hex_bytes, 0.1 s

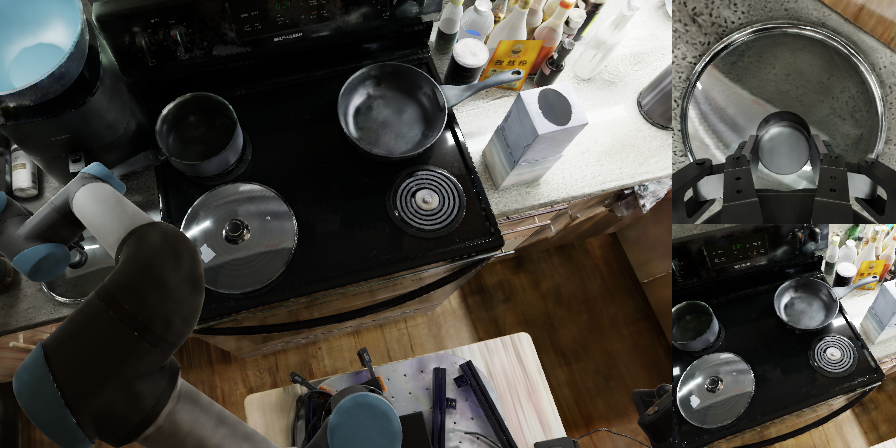R -600 1025 305, 0 100 0, -71 0 -71, 37. Camera 1038, 0 94 35, 100 0 0

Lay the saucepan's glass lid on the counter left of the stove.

800800800800800800FEA
